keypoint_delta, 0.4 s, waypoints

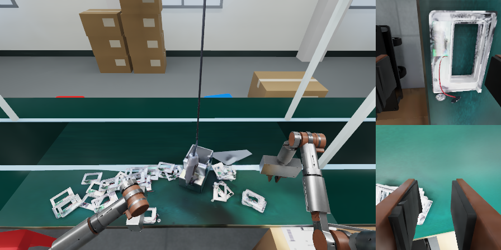R 400 737 464, 8 99 7, 98 -6 -18, 23. L -195 807 320, -4 100 7, 0 -7 100, 71. Base. Camera 865, 0 66 75, 100 0 0

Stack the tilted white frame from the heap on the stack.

R500500500504499499496500501 L449505636488497508519502502 B500500500
